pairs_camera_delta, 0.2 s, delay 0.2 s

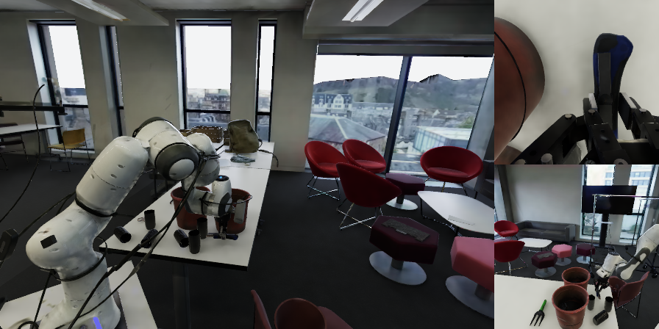R -115 351 1200, -1 86 51, -8 51 -86, 26. Camera 735, 3 -96 -28

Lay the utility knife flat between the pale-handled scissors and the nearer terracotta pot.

position x=-51 y=-68 z=-18 rotation rx=-1.2 ry=+8.4 rz=+4.3 grip=-26
